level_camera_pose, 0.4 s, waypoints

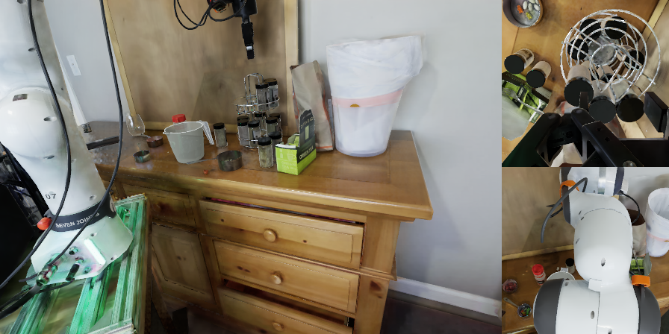R -5 51 933, 3 100 2, 3 -2 100, 57. Camera 373, -5 44 89, 99 11 0
R499513483503600502503498600057

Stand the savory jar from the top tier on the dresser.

R502513477509600503467500594057
